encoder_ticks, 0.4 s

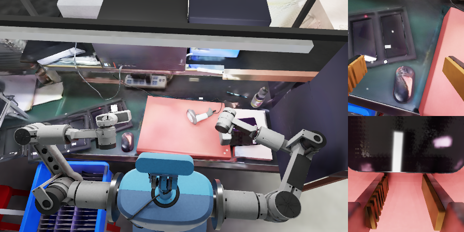R joints 5 61 -94 -93 -94 -30, 374 -270 66, 1 -8 -100, -100 -9 0, 30. L joints -41 55 -119 -91 99 -96, 381 273 246, 54 14 -83, 25 -97 0, 67. Camera -95 -32 1151, 48 3 -88, 6 -100 0
2107,2742,974,987,979,1705,30,1584,2669,690,1010,3170,954,67

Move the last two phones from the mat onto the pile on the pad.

2104,2692,950,978,974,1669,29,1584,2669,690,1010,3170,954,68
